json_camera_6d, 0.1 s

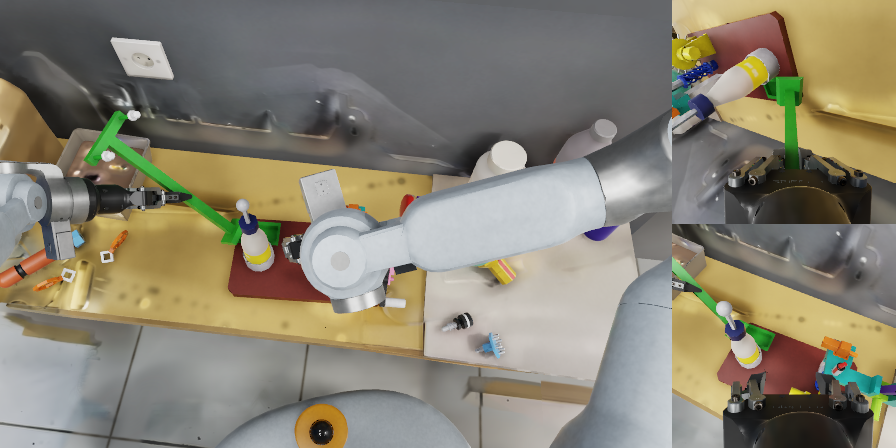R -36 23 842, -17 -2 99, 95 -28 15, 60. L -281 -50 978, 66 -7 75, -75 -3 66, 16. Camera 991, 0 -46 -89
{"right": {"position": [-0.036, 0.023, 0.842], "rotation": [-0.271, -0.961, -0.063, 0.948, -0.277, 0.154], "gripper": 0.060}, "left": {"position": [-0.281, -0.050, 0.978], "rotation": [0.026, 0.997, 0.068, -0.752, -0.025, 0.659], "gripper": 0.016}}

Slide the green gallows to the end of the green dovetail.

{"right": {"position": [-0.036, 0.023, 0.843], "rotation": [-0.271, -0.961, -0.062, 0.948, -0.277, 0.155], "gripper": 0.061}, "left": {"position": [-0.276, -0.058, 0.972], "rotation": [-0.122, 0.982, 0.144, -0.738, -0.187, 0.648], "gripper": 0.000}}
